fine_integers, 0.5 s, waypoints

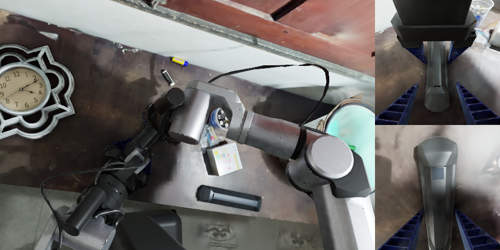R 359 -5 13, 0 1 -100, -69 -72 0, 59. L 305 48 48, 59 -57 -57, -69 -72 0, 71. Camera 297 200 866, 8 -34 -94, -3 -94 33
35915,-494,1272,-29093,11705,37,5910,30469,4767,4838,23274,-9333,12219,7103

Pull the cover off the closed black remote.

35935,-505,1789,-29090,11742,14,5797,30497,4892,2709,23285,-9350,12172,7222
